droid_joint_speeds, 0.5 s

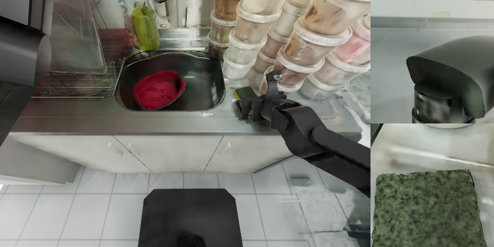R joints -20 47 52 -122 -41 -44 39, 526 -203 16, 80 19 -57, 23 -97 0, 89. L joints 77 -20 -31 65 39 10 -28, 840 219 483, 97 -15 20, -15 -99 0, 34. Torso joints 60. Base. Camera 219 25 398, 49 0 -87, -1 -100 0

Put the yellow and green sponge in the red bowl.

[0.00, 0.00, 0.00, 0.00, 0.00, 0.00, 0.01, 0.60, 0.00, 0.00, 0.00, -0.01, 0.00, 0.00, 0.01, 0.30, 0.000, 0.000, 0.000, 0.000]
